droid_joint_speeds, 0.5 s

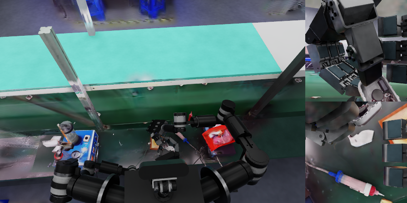R joints -22 72 6 -95 38 69 39, 318 -55 139, -41 -58 -71, -85 -3 52, 41, tips -112 -65 131, -108 -112 135, -84 -130 132, -60 -148 125. L joints 64 76 7 -79 89 38 -36, 296 -63 140, 94 30 -17, 33 -68 65, 36, tips -110 64 133, -114 118 130, -79 125 130, -56 144 123. Camera -154 39 1380, 55 -3 -84, -8 -100 -1

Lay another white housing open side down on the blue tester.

[-0.03, -0.03, -0.03, -0.04, -0.05, 0.00, 0.03, 0.87, 0.001, -0.011, -0.009, 0.029, 0.038, -0.022, 0.031, 0.044, -0.021, 0.029, 0.044, -0.021, 0.00, 0.00, 0.00, 0.00, 0.00, 0.00, -0.01, 0.69, 0.000, 0.000, 0.000, 0.000, 0.000, 0.000, 0.000, 0.000, 0.000, 0.000, 0.000, 0.000]
